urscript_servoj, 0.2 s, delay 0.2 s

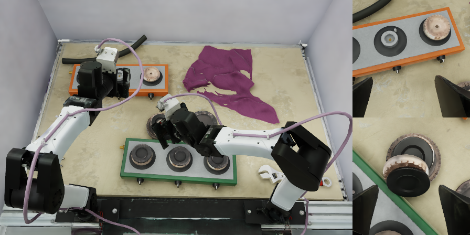R joints 58 96 52 9 14 9, 268 50 94, 62 54 -57, 66 -75 1, 87. L joints -9 77 50 0 3 2, 402 234 184, 87 -19 -46, -21 -98 0, 87. Camera -175 32 962, 49 -1 -87, 1 -100 1
servoj([1.0128, 1.6834, 0.9082, 0.1580, 0.2431, 0.1500]) # right
rq_move(4) # right
servoj([-0.1522, 1.3408, 0.8747, -0.0019, 0.0515, 0.0296]) # left
rq_move(4) # left

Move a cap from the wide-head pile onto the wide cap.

servoj([1.0044, 1.7446, 0.8941, 0.2354, 0.2382, 0.1435]) # right
rq_move(0) # right
rq_move(1) # left
